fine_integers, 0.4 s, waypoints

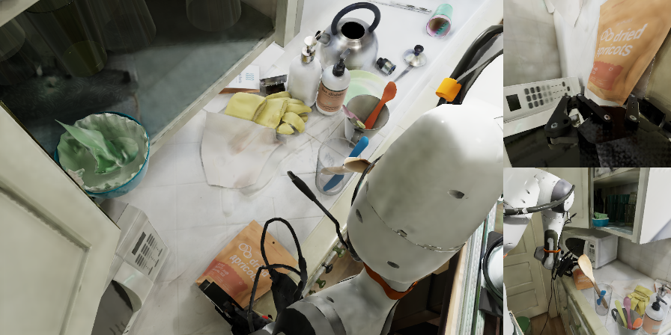R 555 253 39, 75 -31 -58, -53 22 -82, 76. Camera 432 353 870, 17 -42 -89, -93 -36 0
55458,25336,3865,-13358,20064,-10394,7640

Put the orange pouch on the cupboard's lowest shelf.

55237,25162,3651,-13331,20070,-10366,1841
